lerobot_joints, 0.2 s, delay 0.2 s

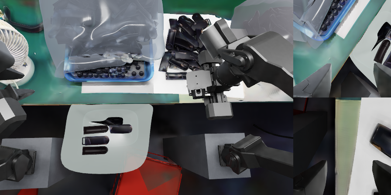R joints 26 79 54 -66 0 -66, 192 -217 80, -2 -1 -100, 100 4 -2, 41. L joints -13 57 70 -83 18 39, 165 219 227, 25 -37 -90, -82 -57 1, 37. Camera 49 15 594, 23 -11 -97, -3 -99 10
{"right_j1.pos": 26.3, "right_j2.pos": 79.3, "right_j3.pos": 54.1, "right_j4.pos": -65.9, "right_j5.pos": 0.4, "right_j6.pos": -65.8, "right_grip.pos": 47, "left_j1.pos": -12.8, "left_j2.pos": 57.3, "left_j3.pos": 70.2, "left_j4.pos": -83.1, "left_j5.pos": 18.0, "left_j6.pos": 39.2, "left_grip.pos": 43}

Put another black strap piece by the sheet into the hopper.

{"right_j1.pos": -1.4, "right_j2.pos": 85.5, "right_j3.pos": 58.9, "right_j4.pos": -64.5, "right_j5.pos": 0.6, "right_j6.pos": -94.4, "right_grip.pos": 48, "left_j1.pos": -12.8, "left_j2.pos": 57.3, "left_j3.pos": 70.2, "left_j4.pos": -83.1, "left_j5.pos": 18.0, "left_j6.pos": 39.2, "left_grip.pos": 44}
